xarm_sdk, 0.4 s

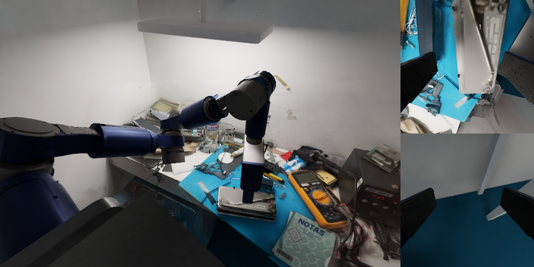R 570 -401 -213, 75 -2 -66, 0 -100 3, 86. L 445 163 78, 6 -4 -100, -88 -47 -3, 82. Base. Head 41 38. Camera 101 37 526, 59 53 -61, 66 -75 -1
right.set_servo_cartesian([570.0, -401.0, -212.6, 177.4, -48.7, 2.0])
right.set_gripper_position(850)
left.set_servo_cartesian([444.5, 163.2, 78.2, -178.4, -3.8, -61.9])
left.set_gripper_position(806)
base.move(0.0, 0.0, 0.0)
head.move(41.2, 37.8)

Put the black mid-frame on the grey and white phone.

right.set_servo_cartesian([570.0, -401.1, -212.4, 177.4, -48.8, 2.0])
left.set_servo_cartesian([533.7, 311.5, 70.2, -173.2, 3.8, -54.9])
left.set_gripper_position(814)
